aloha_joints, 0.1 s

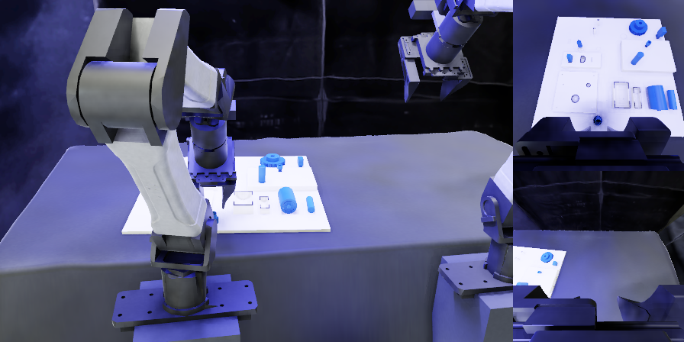R joints 0 73 71 -43 0 1, 330 -249 209, 70 0 -71, -1 -100 -1, 74. L joints -17 57 31 -30 -7 -10, 217 197 53, 56 -5 -83, -8 -100 0, 32. Camera -576 231 441, 92 -13 -38, -14 -99 0
[-0.302, 1.002, 0.545, -0.527, -0.124, -0.180, 0.44, -0.004, 1.274, 1.231, -0.748, -0.005, 0.010, 1.00]

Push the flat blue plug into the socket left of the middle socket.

[-0.276, 1.070, 0.534, -0.451, -0.107, -0.159, 0.44, -0.004, 1.274, 1.231, -0.748, -0.005, 0.010, 1.00]
